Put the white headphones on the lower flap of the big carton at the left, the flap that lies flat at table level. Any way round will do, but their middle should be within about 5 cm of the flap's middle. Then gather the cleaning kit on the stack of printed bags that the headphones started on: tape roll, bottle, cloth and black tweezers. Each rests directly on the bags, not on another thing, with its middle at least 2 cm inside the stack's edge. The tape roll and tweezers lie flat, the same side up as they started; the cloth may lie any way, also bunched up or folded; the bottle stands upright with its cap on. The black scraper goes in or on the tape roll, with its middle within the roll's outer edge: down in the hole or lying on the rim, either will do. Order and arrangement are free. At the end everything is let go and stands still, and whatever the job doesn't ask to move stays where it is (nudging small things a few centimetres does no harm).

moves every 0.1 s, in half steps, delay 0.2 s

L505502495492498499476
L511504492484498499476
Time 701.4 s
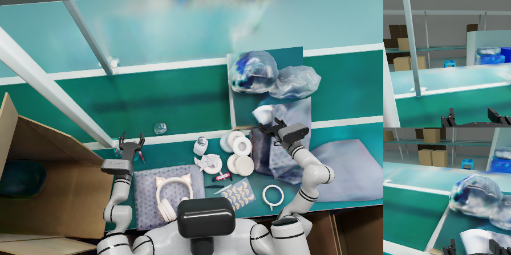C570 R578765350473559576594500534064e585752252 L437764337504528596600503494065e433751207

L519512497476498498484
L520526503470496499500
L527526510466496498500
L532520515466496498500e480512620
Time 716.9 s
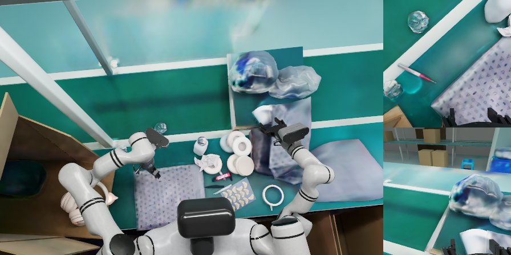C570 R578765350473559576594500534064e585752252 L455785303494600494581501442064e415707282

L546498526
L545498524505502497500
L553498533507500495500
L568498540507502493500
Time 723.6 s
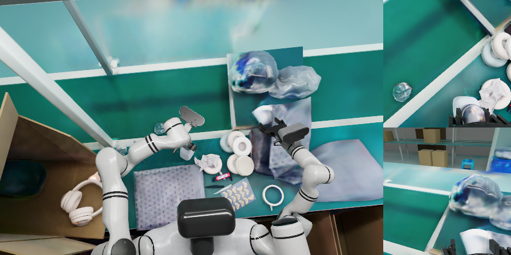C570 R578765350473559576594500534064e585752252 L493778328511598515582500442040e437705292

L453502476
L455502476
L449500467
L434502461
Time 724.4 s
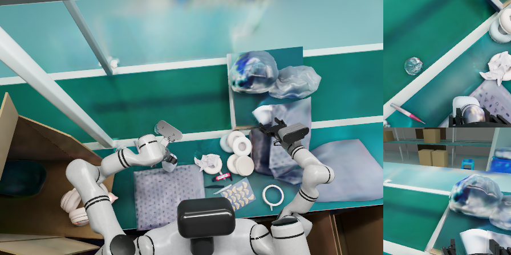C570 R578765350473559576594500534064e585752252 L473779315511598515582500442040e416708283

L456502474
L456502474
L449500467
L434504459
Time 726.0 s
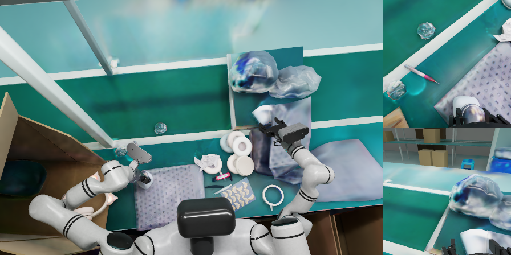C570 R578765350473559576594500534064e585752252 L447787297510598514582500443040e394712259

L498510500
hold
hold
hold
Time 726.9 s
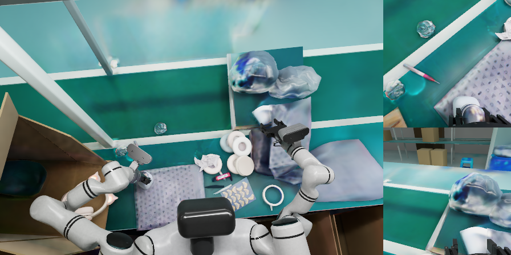C570 R578766346476564573596503529042e585752252 L447788297510598514582500443040e394713258

R501530435469520501500e516494499
R501528435469522501500e522490502
R510530439470522497500
R511530443470520497500
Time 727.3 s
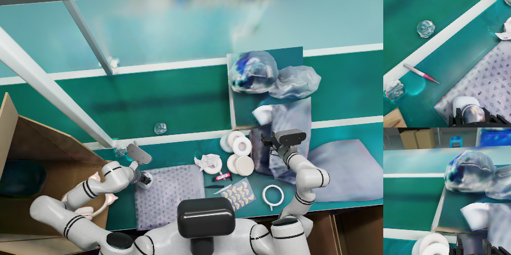C570 R577772334484576563599509514041e586751253 L447788297510598514582500443040e394713258

R507530446470520499500
R507530446470522499500e526484514
R504530442472522499500e529484507
R507532436472520499500
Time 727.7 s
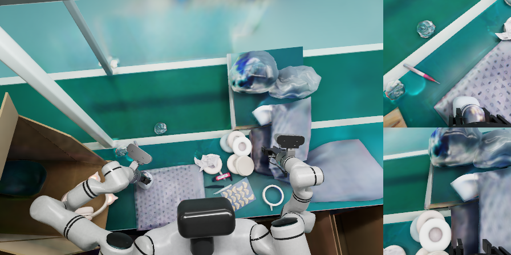C570 R578778323493589546599511495041e588750256 L447788297510598514582500443040e394713258

R503520458482512499500
R496520461484510499500
R495530446480514501500e527490486
R501530447480512501500e531488483
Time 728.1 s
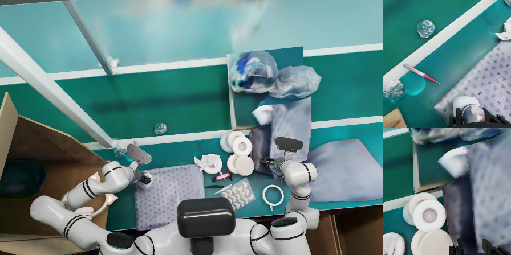C570 R579784313497595532598509482041e591748257 L447788297510598514582500443040e394713258

R502530450482512499500
R499536445482514499500
R496540439480514501500
R497540447482514501500
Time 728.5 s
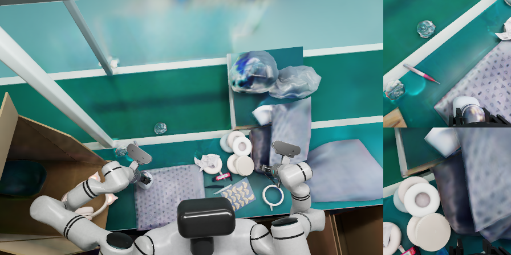C570 R578791300500599517595505470041e594747253 L447788297510598514582500443040e394713258

R497538455484512501500e516496474
R498534465488508502500e524490476
R505526472490506500500
R502520478492506499500
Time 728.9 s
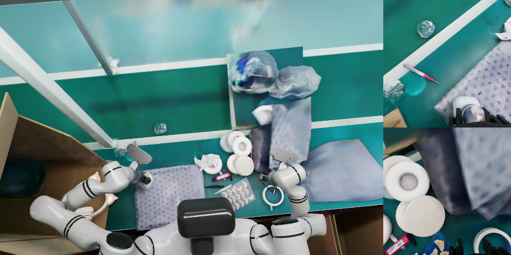C570 R577799291500600507593503463041e595747249 L447788297510598514582500443040e394713258

R498512488
R498510489498502502500e529480495
R500512490496504501500e537474494
R508510489
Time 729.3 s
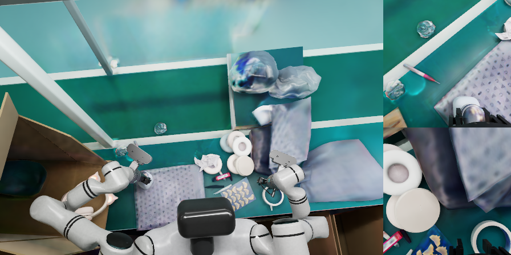C570 R577801289499600503592502460041e598746247 L447788297510598514582500443040e394713258

R504510490496502499500
R502510490
R500510490496504499500e524482500
R499508492e528476503
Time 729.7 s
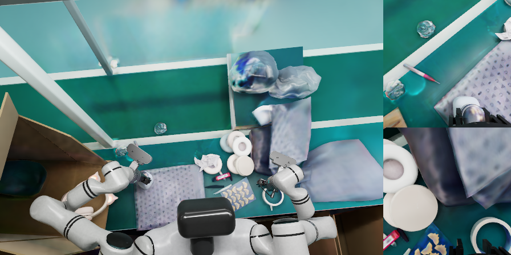C570 R578803287500600501591501459041e601744246 L447788297510598514582500443040e394713258

R505502497
hold
hold
hold
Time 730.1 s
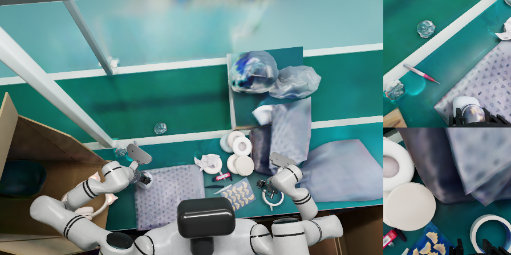C570 R577804286500600500591500458041e604741245 L447788297510598514582500443040e394713258

R507514497 L500500500500500500521
R511526492 L500500500500500500521
R514540490 L500500500500500500519
R511550492 L500500498500500500505
R507544495 L500482498
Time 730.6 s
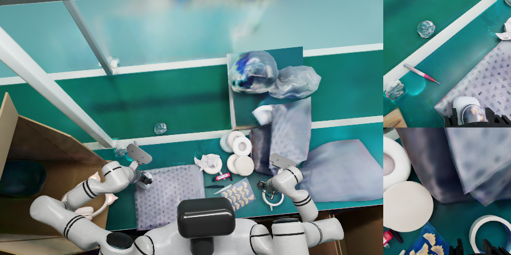C570 R579809285500600500591500459041e604742242 L447788298510598515582500443059e394712258

R503534496 L500462500
R498516500 L492444511
R498506498 L483438515
L481450515
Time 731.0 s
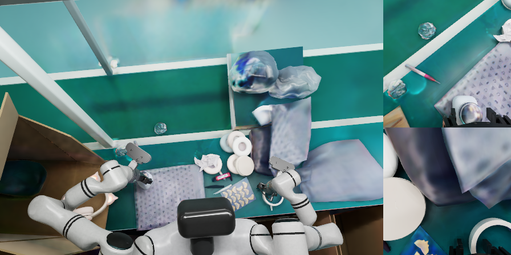C570 R580816284500600500591500458041e603742239 L446780298511598514582500443060e394708259

L477466516
L473476518
L474480520
L479484515
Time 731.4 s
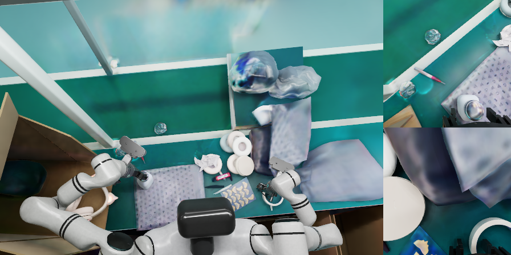C570 R580816284500600500591500458041e603743239 L442774302510598515582500443060e392703259

L484486512
L491492507
L493494505
L493492507
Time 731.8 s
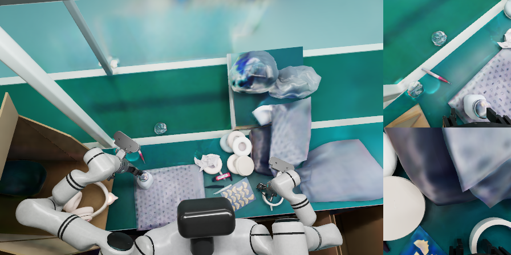C570 R580816284500600500591500458041e603743238 L439772304510598515582500443060e392701258

L490492509
L491492507
L491492507
L493492507
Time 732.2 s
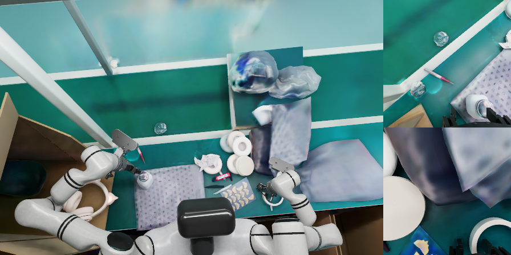C570 R580816284500600500591500458041e603743238 L437770305510598515582500443060e392700258

L495496503
hold
hold
hold
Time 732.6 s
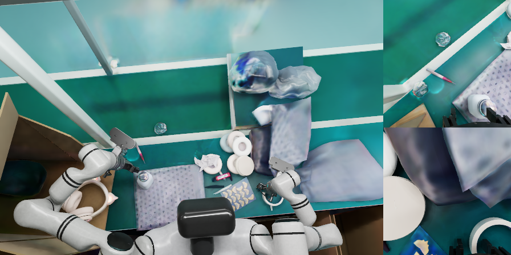C570 R580816284500600500591500458041e603743238 L436770306510598515582500443060e391700258

R500500500500500500460
R500500500500500500460
R500500500500500500473
R500500500500500500491
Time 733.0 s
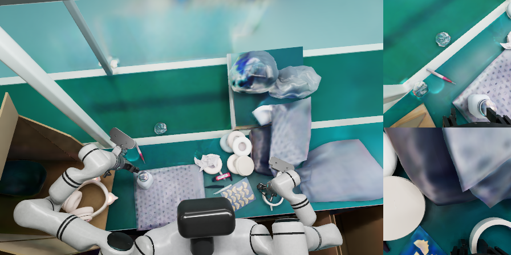C570 R580816284500600500591500458010e603743239 L436770306510598515582500443060e391699258

R500500500500500500491
R500500500500500500491
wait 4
R491478507
R482458513
R455442525502504500491
R437436528500508500491
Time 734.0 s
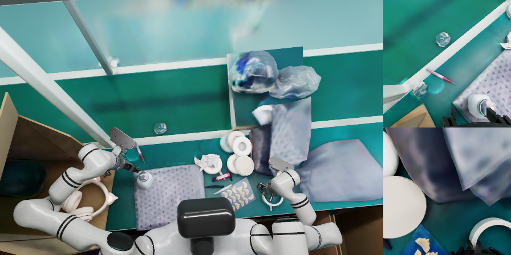C570 R578812285500600500591500458010e602743243 L436770306510598515582500443060e391699258

R420460527502510502491
R423484524502514500491e465506567
R424496518500516500491e468502562
R453496515500508500491
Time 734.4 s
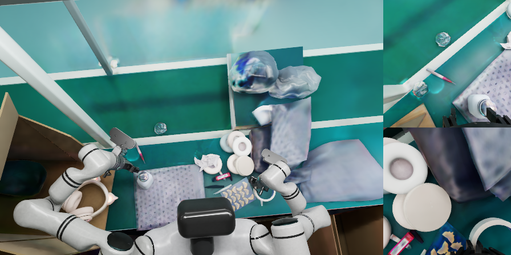C570 R564804289500600500585500448010e596745255 L436770306510598515582500443060e391699258

R452496510500508500491
R440498510500516500491e465500543
R421498513502516502491e457498550
R452498510502508500491
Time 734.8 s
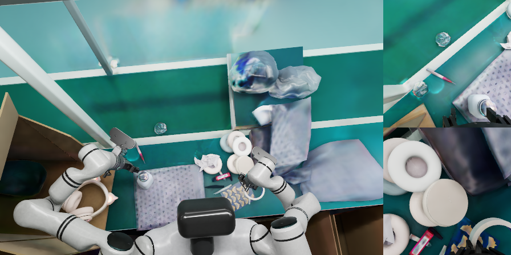C570 R551804292500600499579499438010e588746265 L436770306510598515582500443060e391699258

R451498504500508500491
R439498502500514500491e458496536
R421498501500514502491e450492542
R449498504500508500491
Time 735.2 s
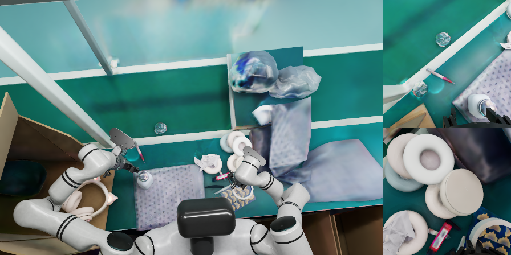C570 R541804292500600500573500432010e582746271 L436770306510598515582500443060e391699258

R450498498502508500491
R438498494502514500491
R422498491500514502491e444488531
R448498495500510500491e472480534
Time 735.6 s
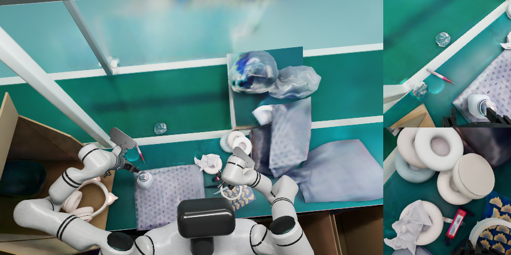C570 R528803292500600500565500424010e572745277 L436770306510598515582500443060e391699258

R452498498500508500491
R442500496500514498491
R423498489500514500491
R447498491500508502491e466480523
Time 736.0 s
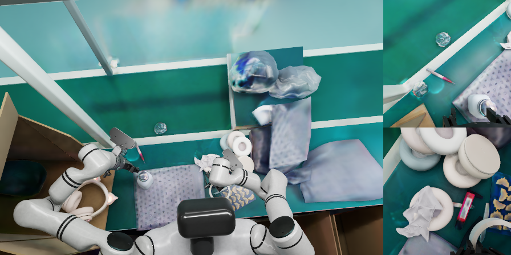C570 R517804291501600500558499418010e563743281 L436770306510598515582500443060e391699258

R446498493500510502491e469474525
R441498498502514498491
R424496492502514500491
R449498492500508502491
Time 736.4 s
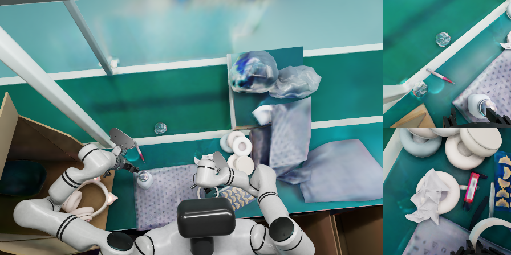C570 R505804289501600500549500413010e554740283 L436770306510598515582500443060e391699258

R459508493500506502491e475478516
R460516497500508500491e477474518
R462514500502504500491
R470512497502504500491
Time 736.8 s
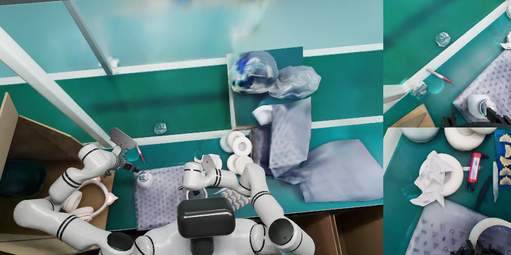C570 R496806288500600500545500411010e546737284 L436770306510598515582500443060e391699258

R476510496
R484512499e489478516
R490512498500502500491e493478517
R493510503
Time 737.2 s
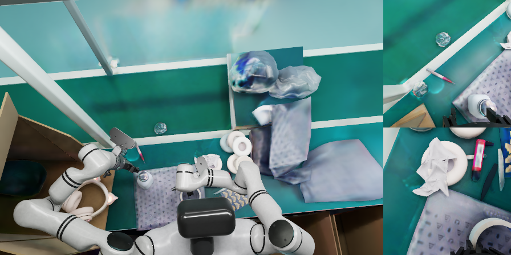C570 R491808287500600500543500410010e543734285 L436770306510598515582500443060e391699258

R493510503
R494512501
R494512501e493476517
R494508501e494470521
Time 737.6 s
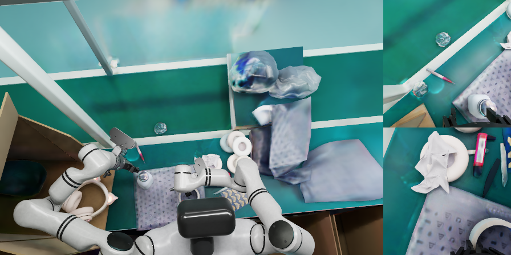C570 R490811287500600500542500409010e543732287 L436770306510598515582500443060e391699258

R497500508
R499500506
hold
hold
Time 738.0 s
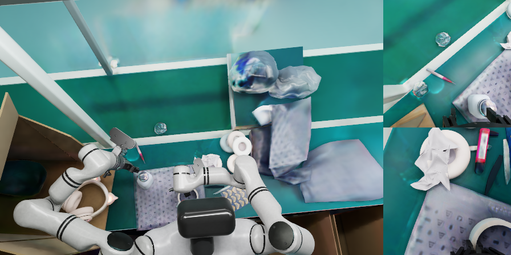C570 R489812287499600500543500410010e542729289 L436770306510598515582500443060e391699258

R502498502500500498525
R502498502500500498525
R500498500500500500521
R498500498500500500505
hold
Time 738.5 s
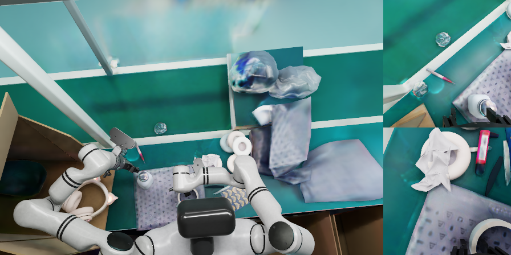C570 R490812287500600500543500410033e542729289 L436770306510598515582500443060e391699258

hold
hold
R500480500
R500462500
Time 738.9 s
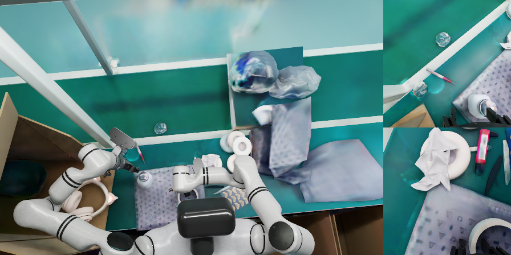C570 R490811287500600500543500410034e542729289 L436770306510598515582500443060e391699258

R519450505500510500500
R539448509500520500500e537472533
R559474512500528500500e557488526
R568496517500530500500
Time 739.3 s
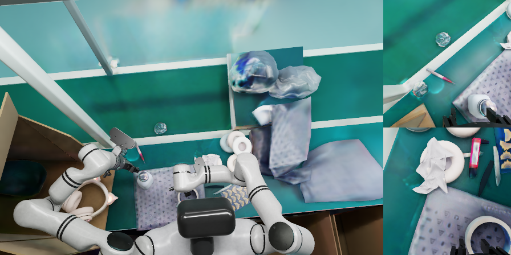C570 R493803287500600500536500407034e545727291 L436770306510598515582500443060e391699258

R577512515500532498500
R573514514500532498500
R547510508500520500500e542534481
R537512506500512500500e533538473
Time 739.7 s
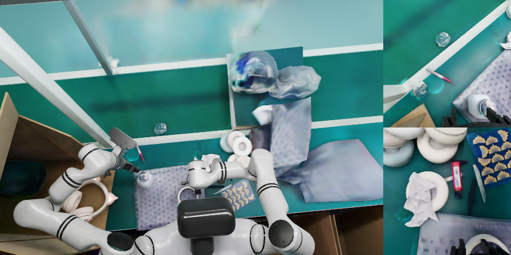C570 R507803290500600500513500401034e557730293 L436770306510598515582500443060e391699258

R535516500498510500500
R536516500498508500500
R530512503500506500500
R524510504500506500500e517528472
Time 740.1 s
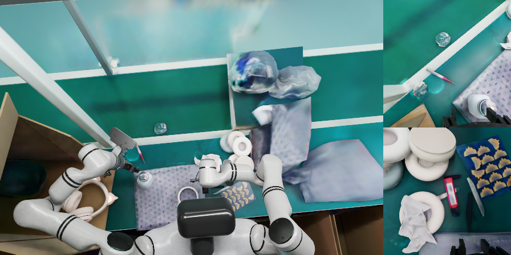C570 R514806291500600500506500400034e564735289 L436770306510598515582500443060e391699258

R514506502e505530472
R509508495
R509508497
R512508500
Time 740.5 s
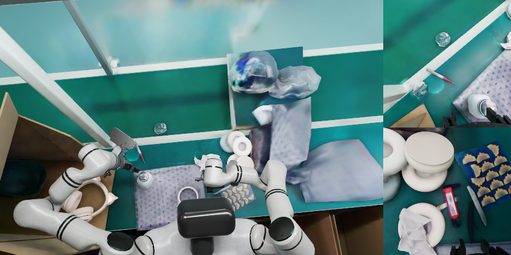C570 R517807291500600500504500400034e567738286 L436770306510598515582500443060e391699258

R514508500
R512508502e507516483
R512508502e505516483
R505504497
